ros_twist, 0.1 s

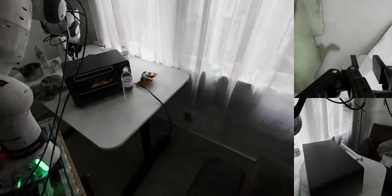R 362 655 145, -15 33 -93, 93 37 -2, 27. Camera 149 -575 627, 42 66 -62, 81 -58 -7

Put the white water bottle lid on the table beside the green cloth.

twist: {linear: {x: 0.002, y: 0.009, z: -0.022}, angular: {x: 0.00, y: 0.00, z: 0.00}}
gripper: {position: 0.000}
